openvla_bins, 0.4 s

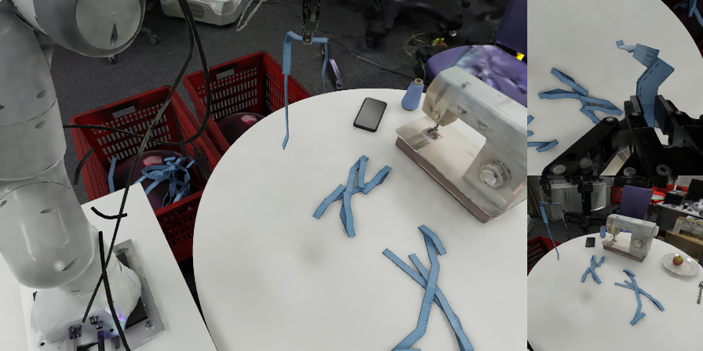R 99 -317 826, -1 62 78, 2 -78 62, 19. Camera 843, 0 -64 -77

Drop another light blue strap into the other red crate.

128 128 128 127 128 128 1
